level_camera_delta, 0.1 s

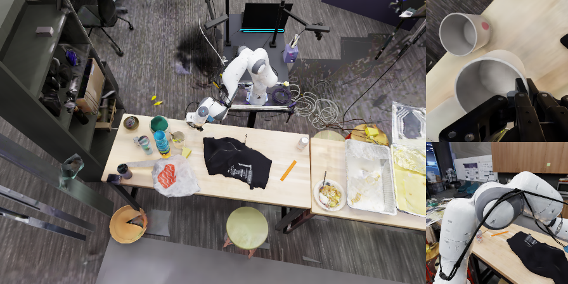R -129 1742 1048, -20 95 24, 61 32 -73, 7. Camera 1897, 0 88 47, 100 0 0

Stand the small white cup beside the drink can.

R555485499499505499501
